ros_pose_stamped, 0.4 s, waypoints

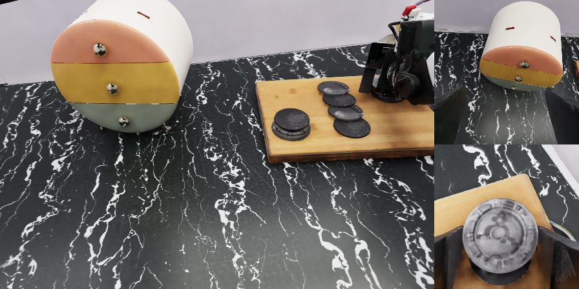R 512 -413 39, 84 -39 -38, -42 -91 0, 77. L 331 230 343, 98 -6 -18, -3 -99 13, 89. Camera -49 4 433, 73 -3 -68, -10 -99 -6
right_pose: {position: {x: 0.5118, y: -0.4130, z: 0.0385}, orientation: {x: 0.811, y: -0.179, z: 0.544, w: 0.123}}
right_gripper: {position: 0.0772}
left_pose: {position: {x: 0.3310, y: 0.2299, z: 0.3431}, orientation: {x: 0.768, y: 0.030, z: 0.637, w: 0.062}}
left_gripper: {position: 0.0888}

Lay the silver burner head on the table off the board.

right_pose: {position: {x: 0.5101, y: -0.4139, z: 0.0563}, orientation: {x: 0.808, y: -0.183, z: 0.545, w: 0.125}}
right_gripper: {position: 0.0598}
left_pose: {position: {x: 0.3310, y: 0.2299, z: 0.3433}, orientation: {x: 0.767, y: 0.030, z: 0.637, w: 0.062}}
